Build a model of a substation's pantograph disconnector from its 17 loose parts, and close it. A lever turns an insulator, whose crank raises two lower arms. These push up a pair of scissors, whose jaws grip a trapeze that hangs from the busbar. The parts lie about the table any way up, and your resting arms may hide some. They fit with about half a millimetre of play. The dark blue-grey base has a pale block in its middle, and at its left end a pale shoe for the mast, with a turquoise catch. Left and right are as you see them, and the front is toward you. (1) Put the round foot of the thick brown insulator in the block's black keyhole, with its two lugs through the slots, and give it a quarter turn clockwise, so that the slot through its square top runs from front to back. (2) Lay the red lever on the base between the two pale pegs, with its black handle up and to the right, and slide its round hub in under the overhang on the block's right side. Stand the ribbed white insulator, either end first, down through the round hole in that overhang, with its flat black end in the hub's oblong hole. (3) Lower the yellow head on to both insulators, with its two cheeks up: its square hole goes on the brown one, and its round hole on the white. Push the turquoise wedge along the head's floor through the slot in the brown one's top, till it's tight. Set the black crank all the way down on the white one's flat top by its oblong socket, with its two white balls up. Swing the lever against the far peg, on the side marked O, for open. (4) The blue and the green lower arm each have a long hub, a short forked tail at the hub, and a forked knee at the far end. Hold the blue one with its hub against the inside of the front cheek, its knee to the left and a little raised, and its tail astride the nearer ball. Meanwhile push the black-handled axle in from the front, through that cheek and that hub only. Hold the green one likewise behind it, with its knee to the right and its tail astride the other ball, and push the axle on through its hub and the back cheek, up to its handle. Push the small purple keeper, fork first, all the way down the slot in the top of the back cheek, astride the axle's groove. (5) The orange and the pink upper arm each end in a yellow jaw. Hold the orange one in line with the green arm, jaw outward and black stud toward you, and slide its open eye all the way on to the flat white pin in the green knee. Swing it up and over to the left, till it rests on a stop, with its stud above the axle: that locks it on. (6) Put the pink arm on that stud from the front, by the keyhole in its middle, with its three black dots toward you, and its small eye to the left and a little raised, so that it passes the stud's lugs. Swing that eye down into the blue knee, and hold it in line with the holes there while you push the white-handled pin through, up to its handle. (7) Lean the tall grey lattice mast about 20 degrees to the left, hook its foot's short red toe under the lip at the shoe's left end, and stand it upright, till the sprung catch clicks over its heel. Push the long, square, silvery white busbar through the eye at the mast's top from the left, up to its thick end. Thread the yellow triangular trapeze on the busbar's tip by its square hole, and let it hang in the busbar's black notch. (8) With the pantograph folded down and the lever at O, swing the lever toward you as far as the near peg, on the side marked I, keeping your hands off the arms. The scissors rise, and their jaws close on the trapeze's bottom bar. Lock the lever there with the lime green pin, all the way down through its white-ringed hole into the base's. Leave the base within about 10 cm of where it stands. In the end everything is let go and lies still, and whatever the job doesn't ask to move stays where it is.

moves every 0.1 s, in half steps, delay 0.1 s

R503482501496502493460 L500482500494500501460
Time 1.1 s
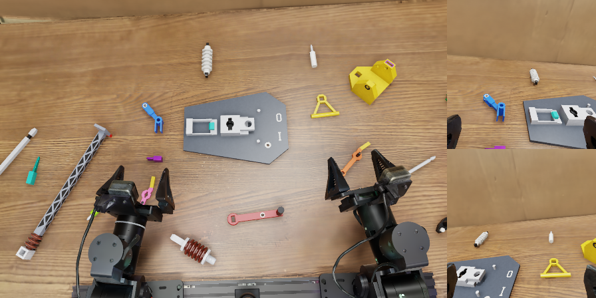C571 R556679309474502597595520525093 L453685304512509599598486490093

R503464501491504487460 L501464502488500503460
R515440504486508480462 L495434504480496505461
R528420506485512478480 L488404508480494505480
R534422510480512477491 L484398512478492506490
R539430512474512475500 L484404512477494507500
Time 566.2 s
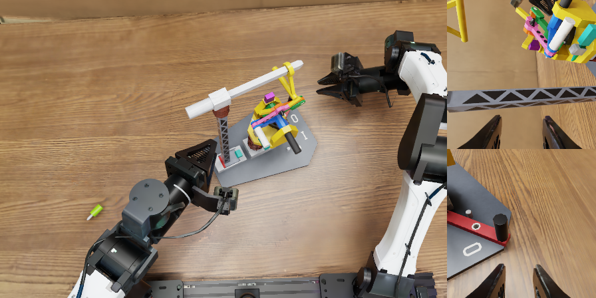C571 R550711362415551512511495599022 L489668309552527581496596471032

R477520485487500504500
R481518485487500504500
R481518485485500505500
R480518483485500505500
R481518485487500504500
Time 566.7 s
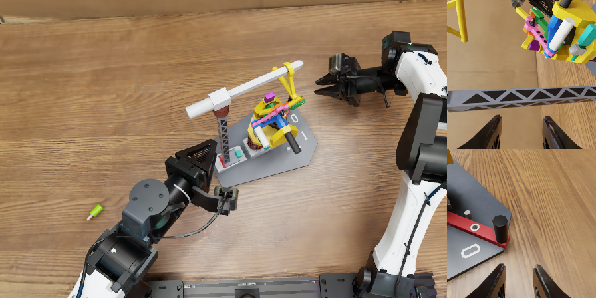C571 R549712362415551512511495599022 L489668309552527581496596471032

R484514486488500503500
R488508490490502503500
R494502496
hold
R498496501
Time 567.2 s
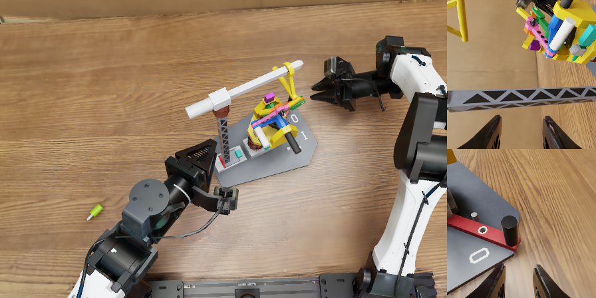C571 R547714360414551509511502599022 L489668309552527581496596471032

R498496501
R498496501
R499494503
R499494503
R501496502
R501496502
R501496502
hold
L498492492494502492534
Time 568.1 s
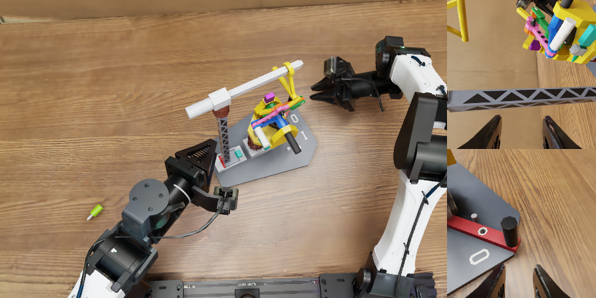C571 R547714360414550509512502599022 L489668309552527581496596471032

L495484485485504483534
L486496480475504477517
L483492479470504470500
L481508480466504468500
L484526481462504467500
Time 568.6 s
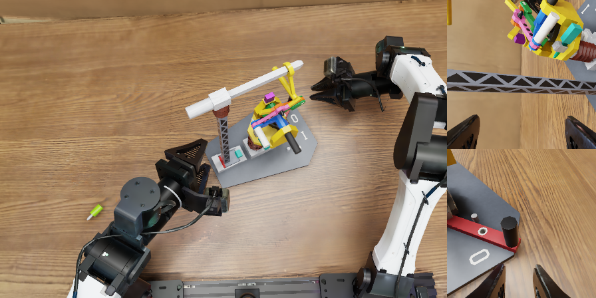C571 R547714360414550509512502599022 L484673307552536577507589454065

L485540483459506467500
L487558482456506468500
L489570483453508467500
L491574482453508467500
L492578484453508467500
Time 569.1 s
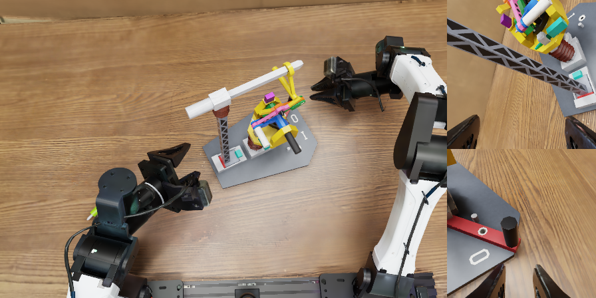C571 R547714360414550509512502599022 L478680307556543571524574437065

L492576484455508467500
L494574487455508467500
L496570491456506466500
L500568491458506465500
L500568491458504465500
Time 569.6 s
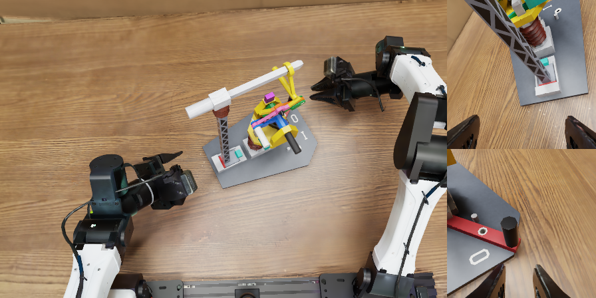C571 R547714360414550509512502599022 L473698308563552557537545419065

L503562496460504464500
L505558502461502466500
L515550504464504467500
L522534509470504470500
L523518515477502476500
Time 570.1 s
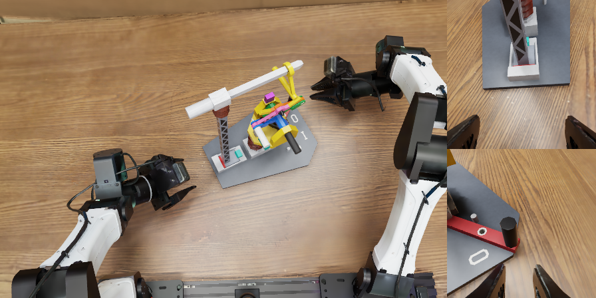C571 R547714360414550509512502599022 L472714308572555543544512411065

L517498516489502483500
L521492516496504487500
L525492515499506489500
L527494514500506491500
L524494513500504491500
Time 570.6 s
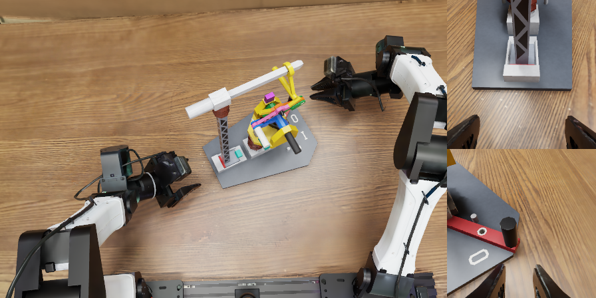C571 R547714360414550509512502599022 L474718311575553540546501411065

L523496511501504493500
L522500509497504495500
L521504507497504495500
L516502505
L511500504
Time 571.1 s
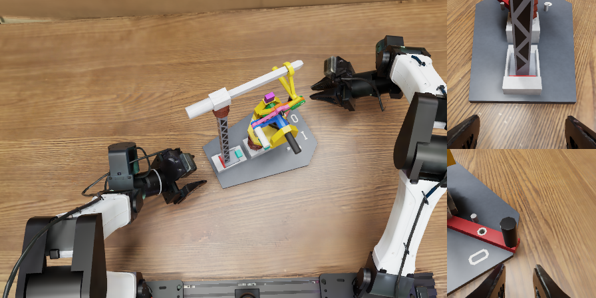C571 R547714360414550509511502599022 L478718313577550540545501411065

L507498501
L507498501
L507498501
L507498501
L505498502
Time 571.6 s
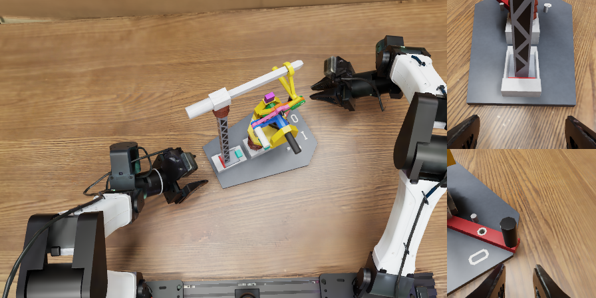C571 R547714360414550509511502599022 L478718313577550539545500411065

L502496504
L502494504
L502494504
L501496502
hold
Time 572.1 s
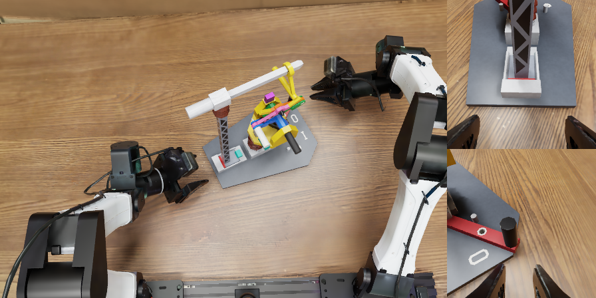C571 R547714360414550509511502599022 L479718313577550539545500411065

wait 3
L518510509497500499500
L530518516496500500500
L530522516491498500500
L520522519492492502500
L514516524496492502500
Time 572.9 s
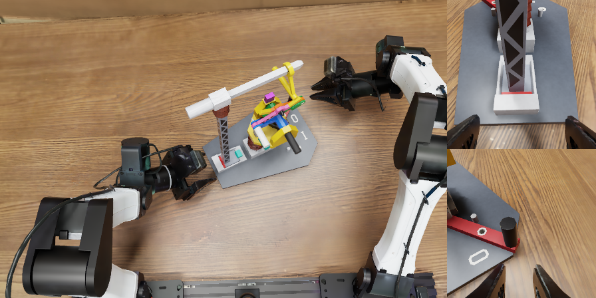C571 R547714360414550509511502599022 L484720315579549536541500409065

L511516523496492502500
L510514520497492504500
L505512515497492504500
L504514509497492504500
L504516507497492504500
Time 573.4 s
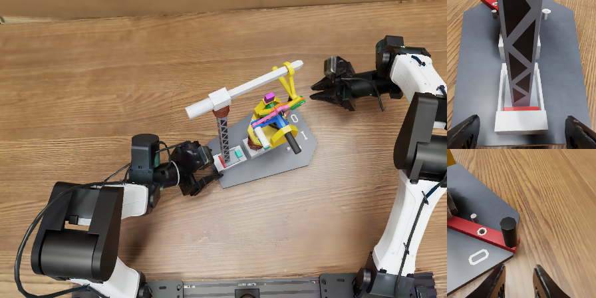C571 R547714360414550509511502599022 L487721318579549537542500409065

L505520502496494502500
L502520499495494503500
L499518498495494503500
L496514497495494503500
L495512498495494503500
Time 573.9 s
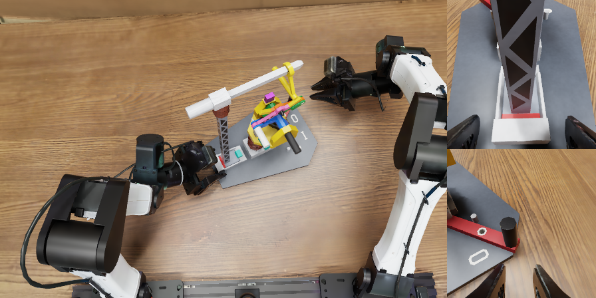C571 R547714360414550509511502599022 L489723318580548537542500409065

L493510499497494504500
L493510499497494504500
L495510498497494504500
L495510498496494502500
L496510495496496502500
